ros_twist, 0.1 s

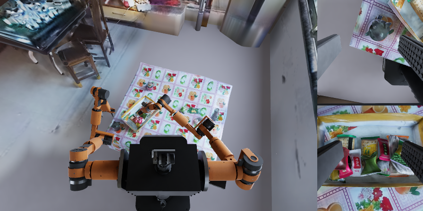R 547 162 147, 39 42 -82, 73 -68 0, 71. L 453 408 209, -2 1 -100, 1 -100 -1, 72. Camera -143 2 1418, 49 2 -87, 1 -100 -2

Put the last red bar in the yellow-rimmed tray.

finished: true
